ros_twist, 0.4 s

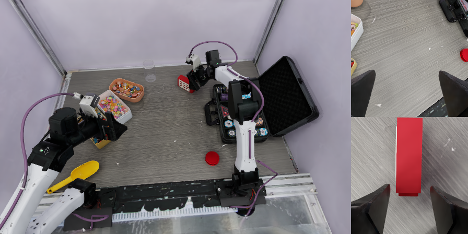R 540 -174 66, 48 57 -67, 77 -64 1, 58. L 209 167 241, 71 -56 -43, -45 -83 33, 91. Camera -194 -40 894, 54 -2 -84, -7 -100 -2

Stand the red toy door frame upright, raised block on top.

right_twist: {linear: {x: -0.001, y: 0.000, z: 0.000}, angular: {x: 0.00, y: 0.01, z: 0.00}}
right_gripper: {position: 0.058}
left_twist: {linear: {x: 0.000, y: 0.000, z: 0.000}, angular: {x: 0.00, y: 0.00, z: 0.00}}
left_gripper: {position: 0.091}
